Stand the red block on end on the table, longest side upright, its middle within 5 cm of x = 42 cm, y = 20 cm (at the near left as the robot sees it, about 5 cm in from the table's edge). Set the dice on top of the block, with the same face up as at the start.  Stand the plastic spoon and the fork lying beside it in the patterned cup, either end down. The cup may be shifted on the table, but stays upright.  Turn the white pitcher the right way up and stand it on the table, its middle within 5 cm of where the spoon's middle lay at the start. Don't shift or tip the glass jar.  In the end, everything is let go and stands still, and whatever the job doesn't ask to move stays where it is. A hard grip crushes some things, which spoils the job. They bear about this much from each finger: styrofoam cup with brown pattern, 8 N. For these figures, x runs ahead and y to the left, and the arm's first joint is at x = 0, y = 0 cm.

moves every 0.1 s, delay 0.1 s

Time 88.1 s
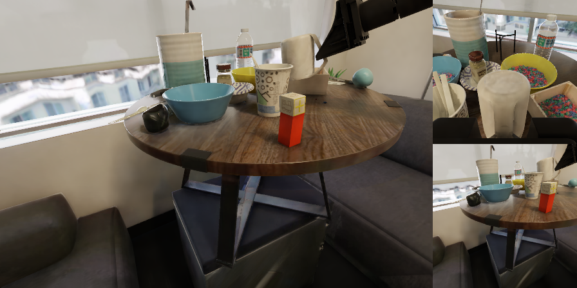C528 R562514388429537559563498577015

R513481486497475491490
R514488486495474489490
R514492488495475488490
R511499485495475487490
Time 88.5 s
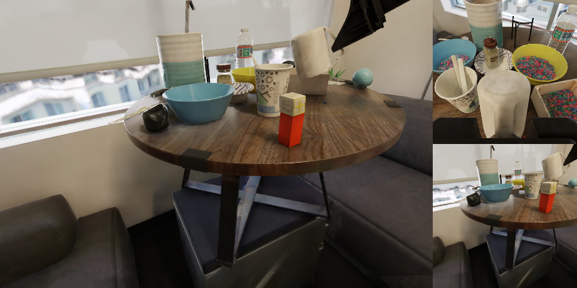C528 R568509385425550543548497588015

R506510480493475486490
R505514476492475485490
R504512475493476485490
R504506477496476485490
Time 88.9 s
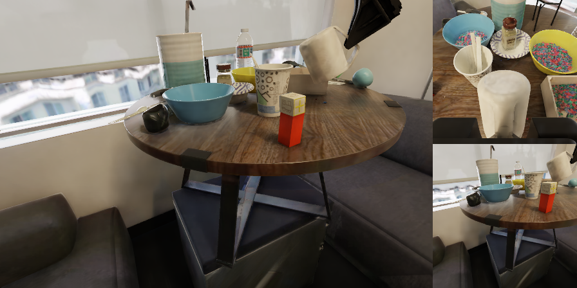C528 R573509379429566524530498595015

R503503480498476485490
R501504483500477484490
R501507485500478483490
R500509488501479482490
